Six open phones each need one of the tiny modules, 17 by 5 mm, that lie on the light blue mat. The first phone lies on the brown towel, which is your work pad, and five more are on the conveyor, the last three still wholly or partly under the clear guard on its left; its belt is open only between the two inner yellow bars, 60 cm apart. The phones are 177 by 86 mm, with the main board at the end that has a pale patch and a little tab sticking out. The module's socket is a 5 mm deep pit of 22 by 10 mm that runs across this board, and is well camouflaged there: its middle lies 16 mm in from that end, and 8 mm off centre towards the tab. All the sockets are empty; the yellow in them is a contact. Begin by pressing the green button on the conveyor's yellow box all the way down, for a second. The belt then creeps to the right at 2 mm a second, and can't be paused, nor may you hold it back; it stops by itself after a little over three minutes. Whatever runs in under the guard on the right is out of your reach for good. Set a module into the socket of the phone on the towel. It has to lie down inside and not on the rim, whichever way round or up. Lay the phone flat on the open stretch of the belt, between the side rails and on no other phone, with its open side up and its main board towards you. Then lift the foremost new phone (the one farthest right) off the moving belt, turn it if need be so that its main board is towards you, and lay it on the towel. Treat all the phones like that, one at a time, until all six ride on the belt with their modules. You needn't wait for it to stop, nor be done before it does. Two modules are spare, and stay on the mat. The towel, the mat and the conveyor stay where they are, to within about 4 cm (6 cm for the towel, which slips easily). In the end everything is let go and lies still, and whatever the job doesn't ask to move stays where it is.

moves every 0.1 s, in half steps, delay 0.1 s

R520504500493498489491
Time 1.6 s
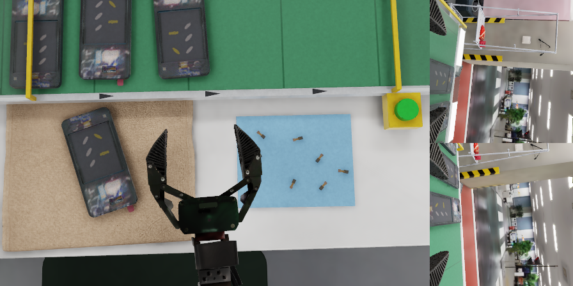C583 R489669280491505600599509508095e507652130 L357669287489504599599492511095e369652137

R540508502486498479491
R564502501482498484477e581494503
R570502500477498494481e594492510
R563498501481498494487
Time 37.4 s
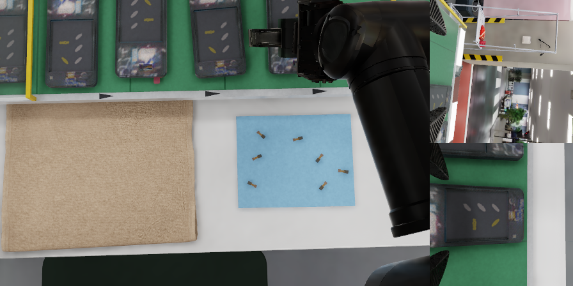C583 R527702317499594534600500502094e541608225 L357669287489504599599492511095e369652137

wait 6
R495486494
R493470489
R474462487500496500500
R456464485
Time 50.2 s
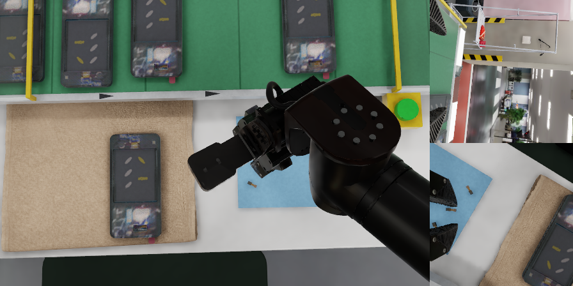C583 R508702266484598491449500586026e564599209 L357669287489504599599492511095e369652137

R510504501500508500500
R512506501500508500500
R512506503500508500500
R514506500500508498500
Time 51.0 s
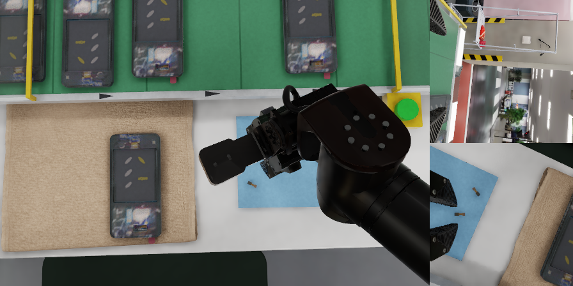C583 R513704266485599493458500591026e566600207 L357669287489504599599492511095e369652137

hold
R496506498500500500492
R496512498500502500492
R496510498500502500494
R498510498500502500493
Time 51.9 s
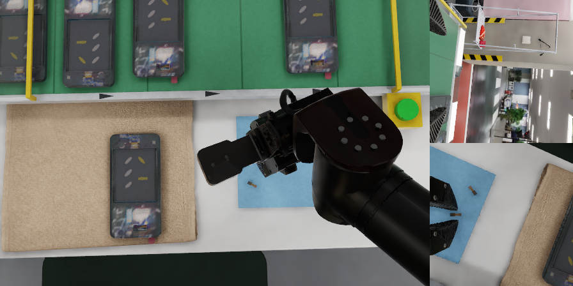C583 R512707266484599493460500592015e565601208 L357669287489504599599492511095e369652137

R500506500500500500485
R500504498500500500485
R500502500500500500490
R500502498
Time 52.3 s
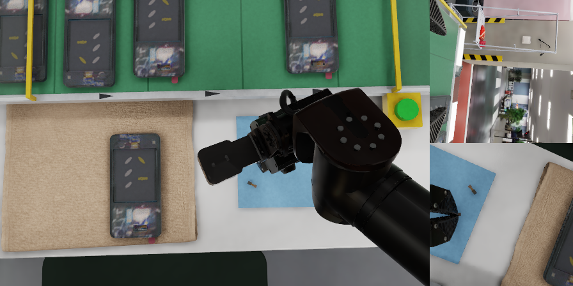C583 R512708266484599493460500592000e565601208 L357669287489504599599492511095e369652137

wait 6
R500498498500500500514
R500494498500500500512
R500494498500498500523
R500492502500500500517
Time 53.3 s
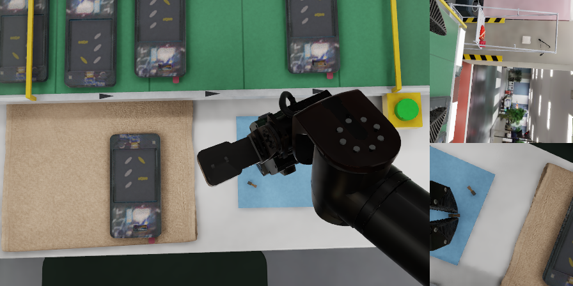C583 R512708265484598493460500592010e565601208 L357669287489504599599492511095e369652137

R500492504500500500512
R498492504502500500505
R499494506
R499494506
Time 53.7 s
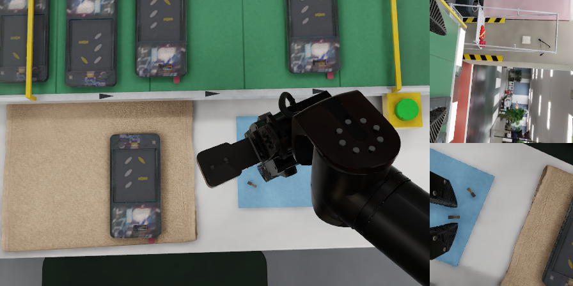C583 R512708265485599492460501592024e565601208 L357669287489504599599492511095e369652137

R501494506
R501494506
R500496504
R498498504
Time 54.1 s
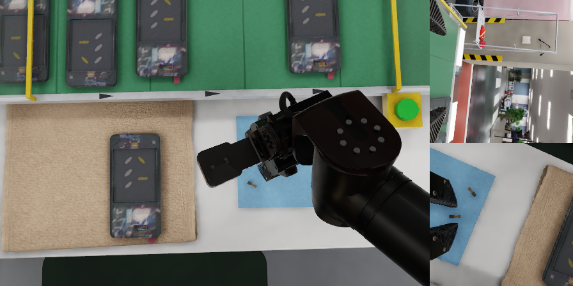C583 R512707265485599493460500592024e565601207 L357669287489504599599492511095e369652137

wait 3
R500504502500498500491
R500506502500498500491
R500510500498498500491
R500512498498500500495
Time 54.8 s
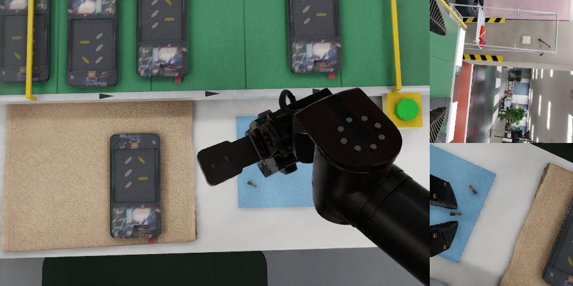C583 R512707266484599493459500591017e565601208 L357669287489504599599492511095e369652137

R502510496498500500484
R500506496500500500485
R500504496500500500491
R499504494
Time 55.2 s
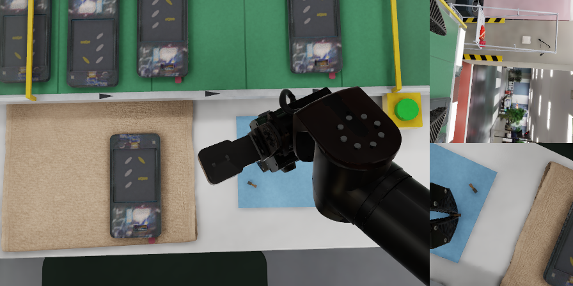C583 R512708266484599494459499591004e564601208 L357669287489504599599492511095e369652137

R499504494
R500504496
R500502496
R502502496
R500502496
R500502496
R500502496
R500502496
R500502496
R500502496
R491488491498502502497
R480474484496504504497
R457458477497510506497
R441446472499514508497
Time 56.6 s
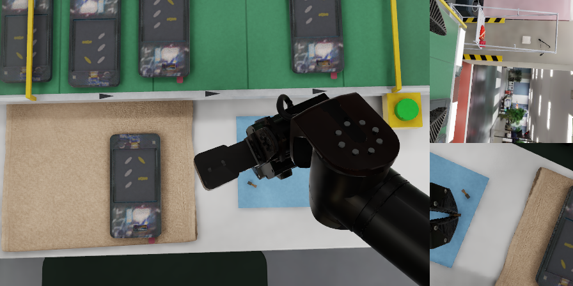C583 R509706263482598491462501592004e565601207 L357669287489504599599492511095e369652137

R432456467499512510497
R436470469501512508497
R440478468501512506497
R438484467500512504497
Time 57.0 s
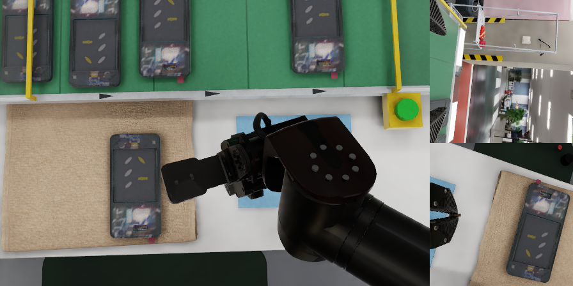C583 R497699256477597492471500596004e566600206 L357669287489504599599492511095e369652137

R436490467500512502497
R432492463500510502497
R434494463502512500497
R434496463502512500497e466542520
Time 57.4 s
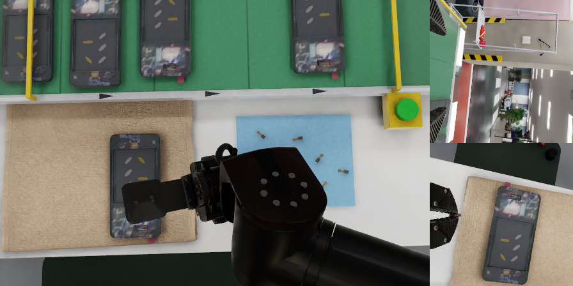C583 R485698248475597495481500598004e563603209 L357669287489504599599492511095e369652137

R432498463500512500497e462548520
R438502469500512498497
R447500474502508496497
R457500479502506496497
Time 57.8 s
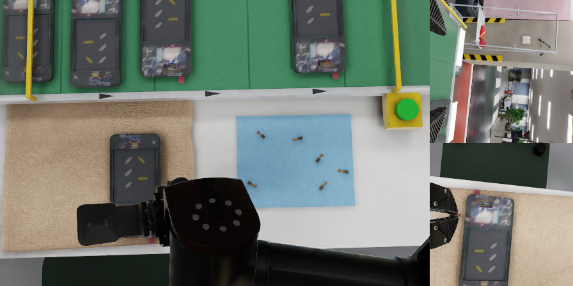C583 R473699241478597497490501599004e555612213 L357669287489504599599492511095e369652137

R464500484502506498497
R473500491
R479500492500504500497
R483500496500504498497
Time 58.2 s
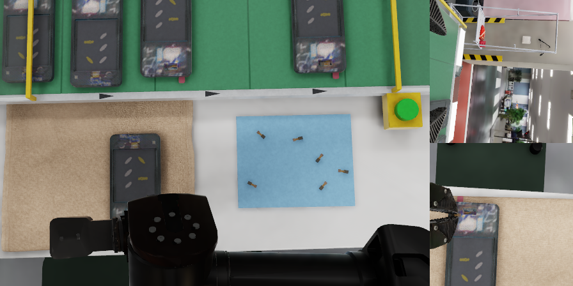C583 R467700237480598498494500600004e548618216 L357669287489504599599492511095e369652137

R483502496500504498497
R486502498502504498497
R488502497e477504513
R485500496502502498497e477502513
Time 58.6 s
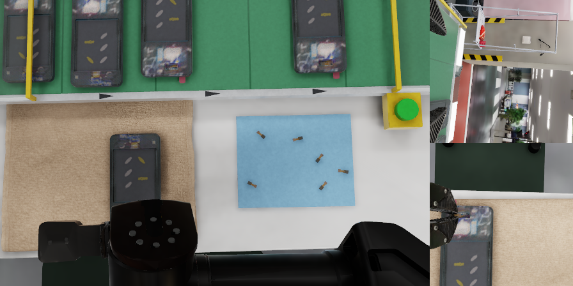C583 R464701235481598499496501600004e544621216 L357669287489504599599492511095e369652137

R490498503
R491496505
R499498506
R499498506
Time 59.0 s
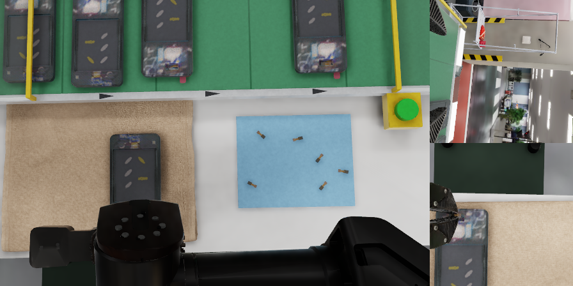C583 R463701234482598499496500600004e542622218 L357669287489504599599492511095e369652137

R501498506
R501498506
R500498504
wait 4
R500504504500502498497
R498508504
R496510502
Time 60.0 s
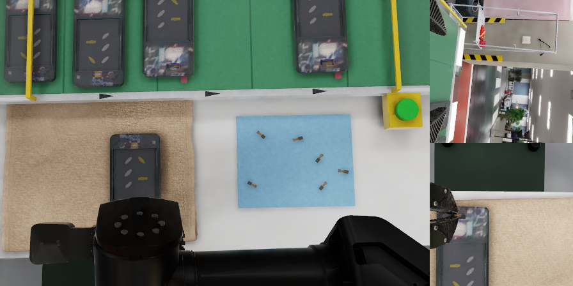C583 R463702235483599500497500600004e541622218 L357669287489504599599492511095e369652137

R498512502
R500510500
R500508498e503488506
R498504498e503488506
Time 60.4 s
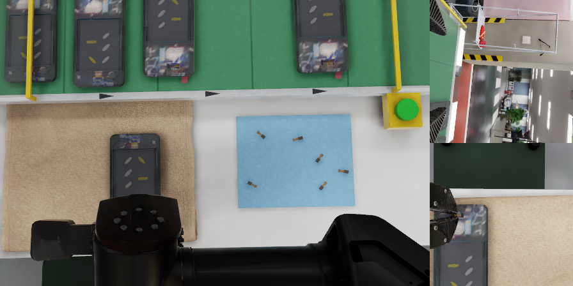C583 R462703235483599500498500600004e541622218 L357669287489504599599492511095e369652137

R502500504
R500502502
hold
hold
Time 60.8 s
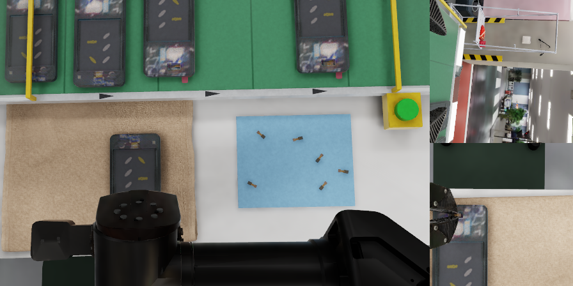C583 R462704236483599500498500600004e541621219 L357669287489504599599492511095e369652137

hold
R500500498498500502514
R500500498498500500508
R502500500500500500505
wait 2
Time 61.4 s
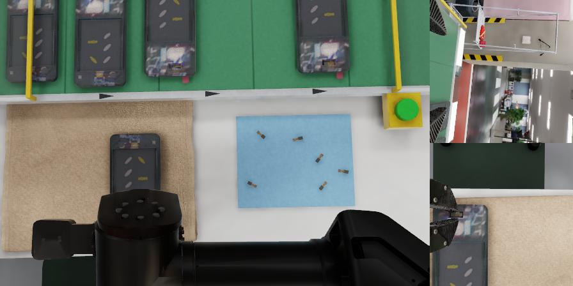C583 R462704236483598499498500600011e541621219 L357669287489504599599492511095e369652137

hold
R500494500500502502500
R500488502500504502500
R498482504501512508516
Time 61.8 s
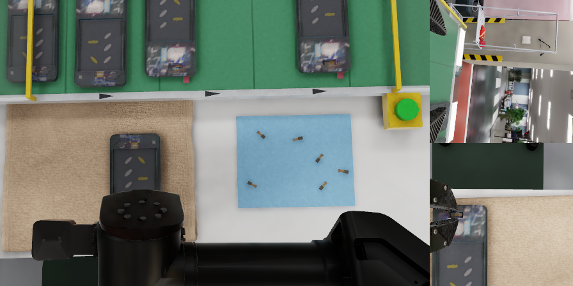C583 R462703236482598500498500600011e542621218 L357669287489504599599492511095e369652137

R495480507500518514516
R497484508500526518530e532520460
R495486513502530520523e531528452
R497490512502534516527
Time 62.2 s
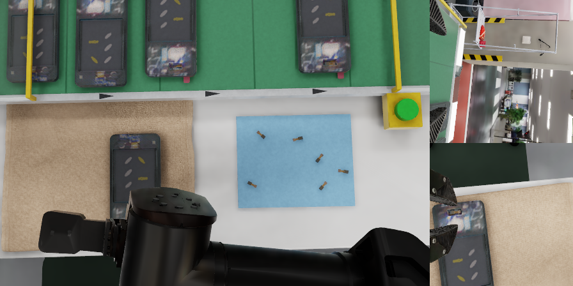C583 R462700237473596504513500599033e545625212 L357669287489504599599492511095e369652137

R495494509501538512518
R491496505501540508518
R497500512498540502512
R499502510498542500514
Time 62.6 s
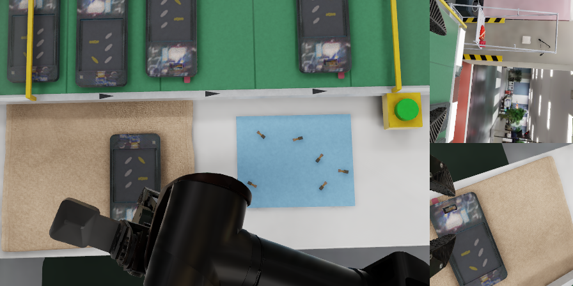C583 R461699239469594514538499592058e546633205 L357669287489504599599492511095e369652137

R499504508498542500510
R496504504496542502514e511498491
R499506506498540502511e522484500
R507506507500538498515
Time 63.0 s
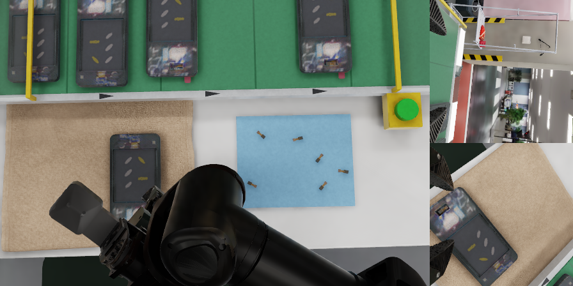C583 R460699241473594522565501576073e544637201 L357669287489504599599492511095e369652137

R500502500498538498511
R498504500498538500513
R494504501498538502509
R494506503498538502508e497510488
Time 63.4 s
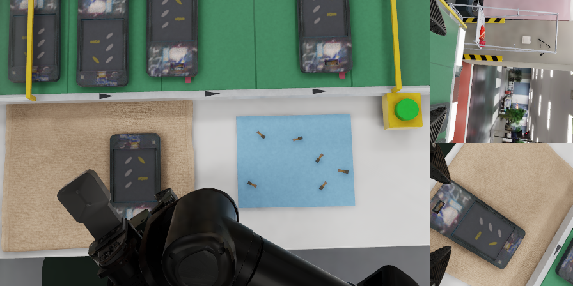C583 R461699243482594529584499555088e544638198 L357669287489504599599492511095e369652137

R492506503498538502505e495508492
R498508504500538498500
R496510504500538500500
R492512501498536502500
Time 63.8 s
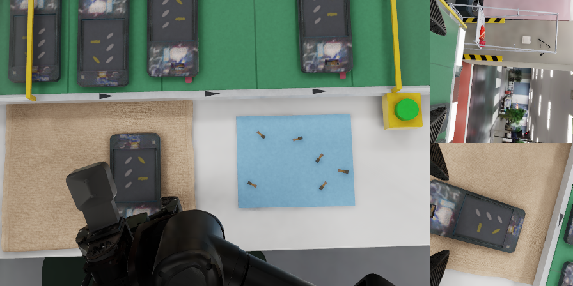C583 R461701245491594533596500529094e543641196 L357669287489504599599492511095e369652137

R496510504500536500500e495496511
R496508504500530500500e508476535
R502506504500520498500
R500504500500508500500
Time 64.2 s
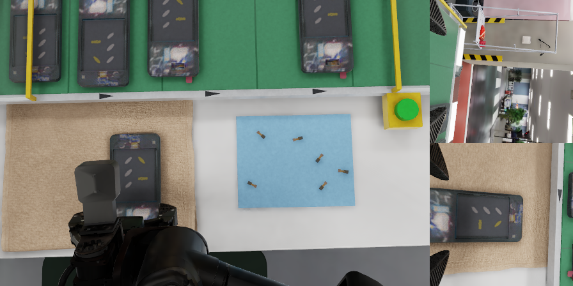C583 R460702246498594534600501505094e541641197 L357669287489504599599492511095e369652137

hold
hold
hold
hold
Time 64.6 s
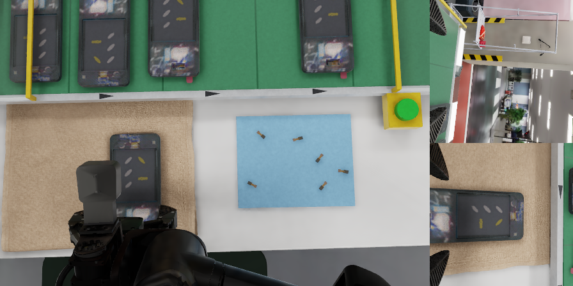C583 R460703246499594534600500503094e542640199 L357669287489504599599492511095e369652137

R501510506
R501522510
R506534513
R504538514
R501530510e496492515
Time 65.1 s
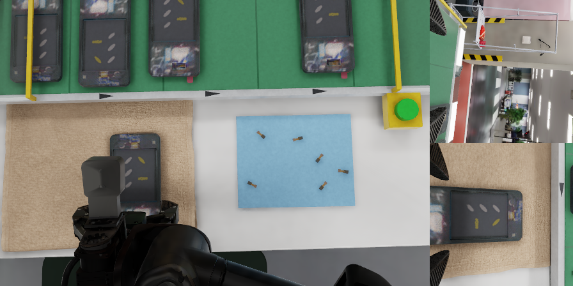C583 R460707248498594534600501503094e542640199 L357669287489504599599492511095e369652137

R501522506e498490518
R502512504500500498476
R504506500500502498476
R502502500500502498479
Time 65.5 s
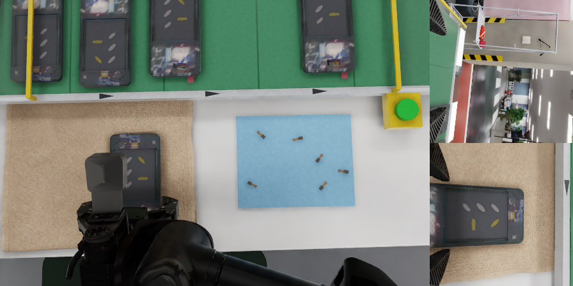C583 R460711249498594534600501503089e541639201 L357669287489504599599492511095e369652137

R500502500500500500485
R500502500500500500484
R500500500500500500484
R500480500
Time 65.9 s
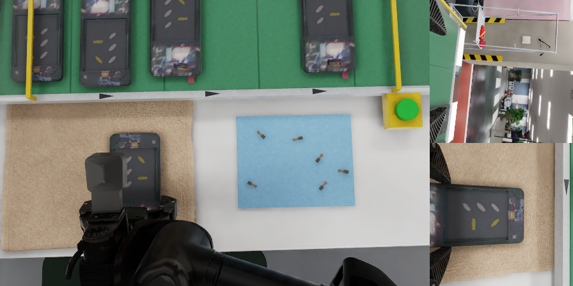C583 R460711249499594534600500502086e541639201 L357669287489504599599492511095e369652137

R502458500
R503434512
R510426521
R523438540e524454536
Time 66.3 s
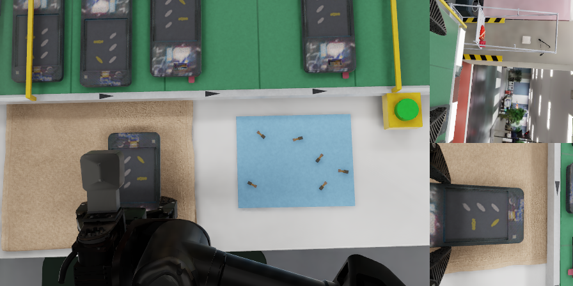C583 R461702249499594533600500502086e543636203 L357669287489504599599492511095e369652137

R532456553e530444537
R529472545
R531488545
R538496550
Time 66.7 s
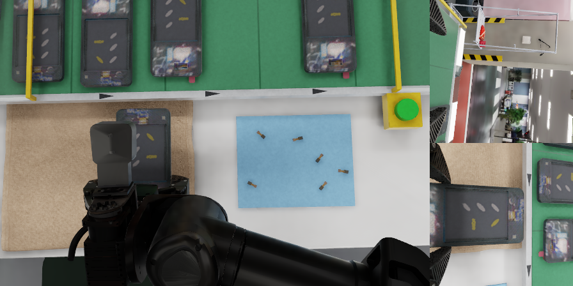C583 R466695257499594534600500503086e547628208 L357669287489504599599492511095e369652137

R551496565e522458518
R548496565e518456520
R547496563
R547498563
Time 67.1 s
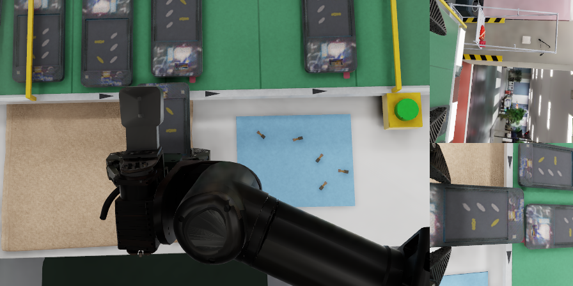C583 R475695269498594534600501503086e551621211 L357669287489504599599492511095e369652137

R530498539
R530496539
R534498549
R548496565
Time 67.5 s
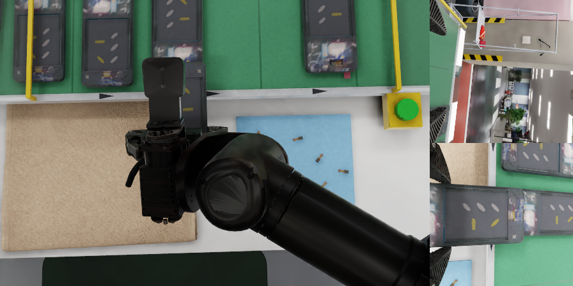C583 R481695277498594534600500503086e552618212 L357669287489504599599492511095e369652137

R531494541
R531494541
R536498550
R548496565
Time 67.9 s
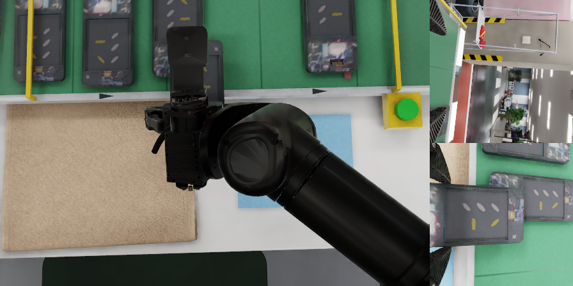C583 R489695287499594534600500503086e552615215 L357669287489504599599492511095e369652137

R527496539
R526496537
R532498549
R547496563
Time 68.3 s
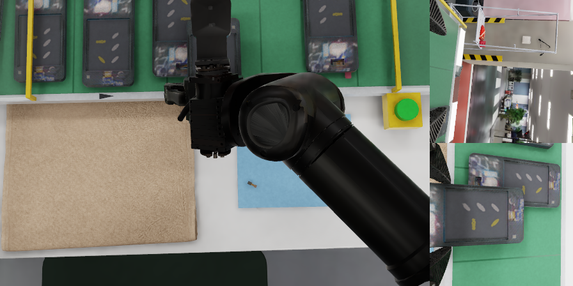C583 R495695296499594534600500503086e550612217 L357669287489504599599492511095e369652137

R529496539
R528500537
R532506549
R545502557
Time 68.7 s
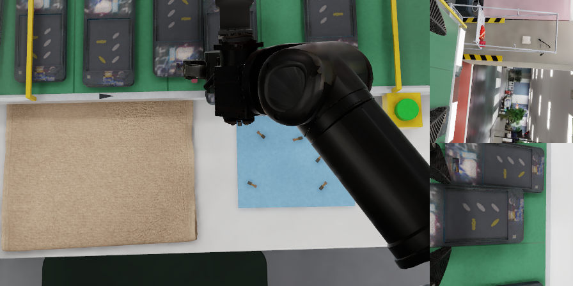C583 R502695305498594534600501503086e547609221 L357669287489504599599492511095e369652137

R526500533
R519506526
R515514526
R521512528
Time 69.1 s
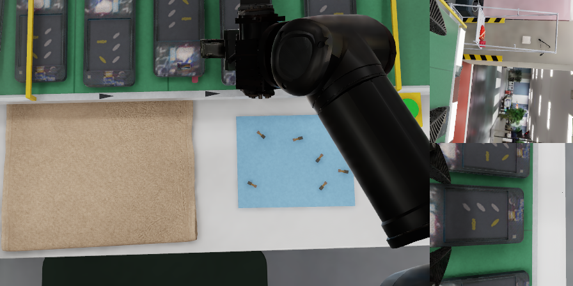C583 R508697312499594534600500503086e543607224 L357669287489504599599492511095e369652137

R517510522
R510504513
R505506508
R503510508
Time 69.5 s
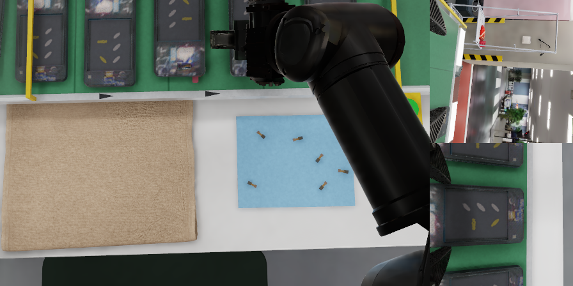C583 R511699316499594534600500502086e539607227 L357669287489504599599492511095e369652137

R501512508
R503510508
R501506506
R500506504
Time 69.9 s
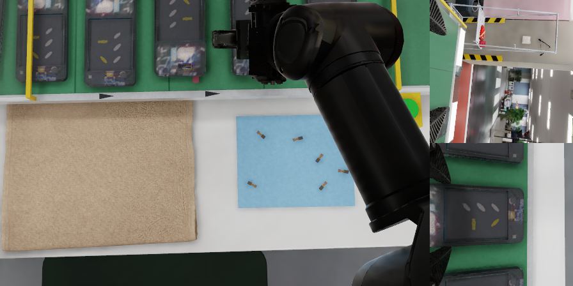C583 R512701317499594534600500502086e538607227 L357669287489504599599492511095e369652137

R496508502
R498506502500500500514
R498504500500500500509
R498502500500500500507
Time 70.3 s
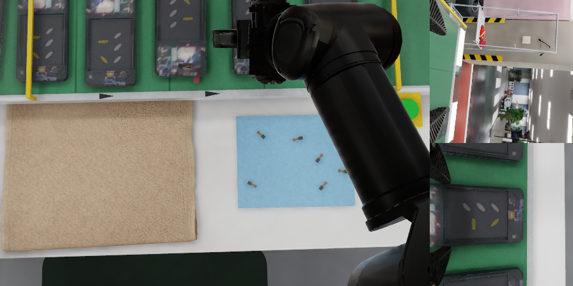C583 R512703317499594534600500502088e537607228 L357669287489504599599492511095e369652137

R498500500500500500505
hold
hold
hold
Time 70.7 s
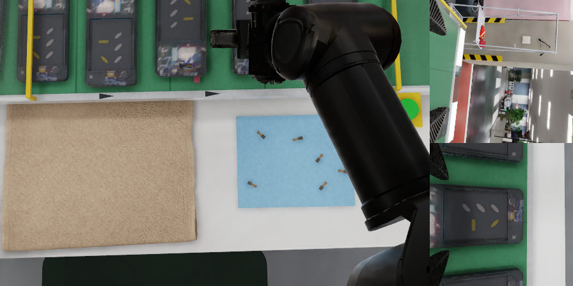C583 R512703317499594534600500502094e537607228 L357669287489504599599492511095e369652137

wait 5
R495484494
R493470489
R475462489
R458462487
R434474489
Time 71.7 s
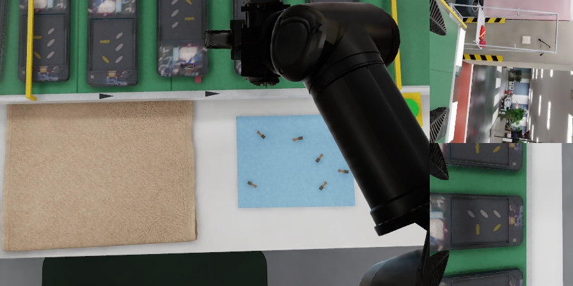C583 R508697315500594534600499502094e539607227 L357669287489504599599492511095e369652137

R429486496
R435494497
R443496498
R454500499
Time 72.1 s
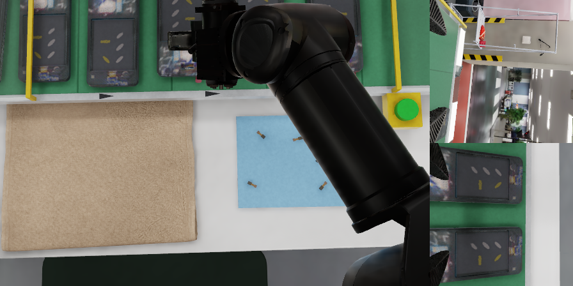C583 R496694314500594534600499502094e536608228 L357669287489504599599492511095e369652137

R456500499
R466500500500502502500
R478500500
R482500500
